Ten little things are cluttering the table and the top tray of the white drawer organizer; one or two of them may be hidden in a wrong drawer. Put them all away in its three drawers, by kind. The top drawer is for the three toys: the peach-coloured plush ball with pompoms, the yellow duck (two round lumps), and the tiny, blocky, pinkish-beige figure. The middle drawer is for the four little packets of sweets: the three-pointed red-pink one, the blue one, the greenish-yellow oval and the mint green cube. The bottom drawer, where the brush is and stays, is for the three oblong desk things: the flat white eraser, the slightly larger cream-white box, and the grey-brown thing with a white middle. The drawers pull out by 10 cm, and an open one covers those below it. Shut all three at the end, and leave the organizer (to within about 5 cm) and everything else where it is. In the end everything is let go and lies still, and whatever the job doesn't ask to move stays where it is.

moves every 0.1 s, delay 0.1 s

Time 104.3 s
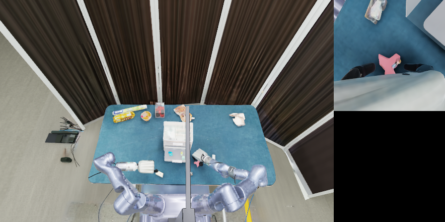C556 R556842366492596475437515576051e620746313 L472820346527596510596474487046e420734334

R500502499502499500493
R499501500500500500493
R499501500
R499502500
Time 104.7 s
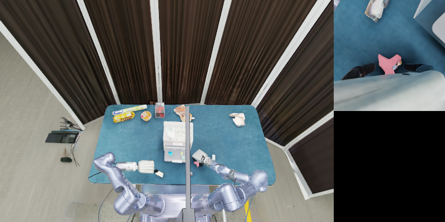C556 R557843366493597476436514576050e621749308 L472820346527596510596474487046e420734334

hold
hold
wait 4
R500500501500500500495
R500500501500500500495
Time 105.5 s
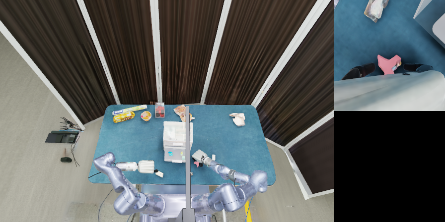C556 R556844366492597476436514576047e621750308 L472820346527596510596474487046e420734334

hold
hold
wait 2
R500500500500500500495
R500500500500500500495
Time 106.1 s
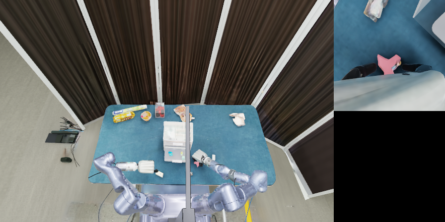C556 R556844366493597476436514576042e620750308 L472820346527596510596474487046e420734334

hold
hold
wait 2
R500500500500500500495
R500500500500500500495
